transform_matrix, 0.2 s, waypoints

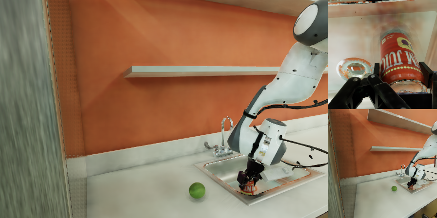R 522 -166 -39, 35 0 -94, 2 100 1, 57. Camera -52 452 434, 92 -36 -14, -37 -93 -4
matrix: -0.935 0.020 0.353 0.522 0.021 1.000 -0.001 -0.166 -0.353 0.006 -0.936 -0.039; gripper: 0.057

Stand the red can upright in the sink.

matrix: -0.930 0.005 0.367 0.527 0.005 1.000 -0.001 -0.165 -0.367 0.001 -0.930 -0.031; gripper: 0.017
